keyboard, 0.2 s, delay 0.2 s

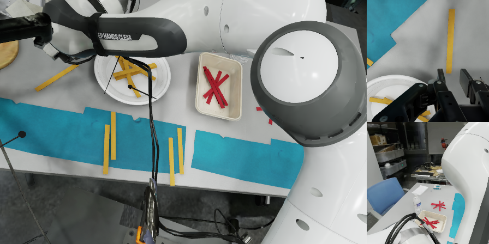R -59 739 473, 0 100 0, -73 0 68, 27. Camera 865, 29 88 38, 95 -31 0

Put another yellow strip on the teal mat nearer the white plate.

> a9 f27 s3 x1
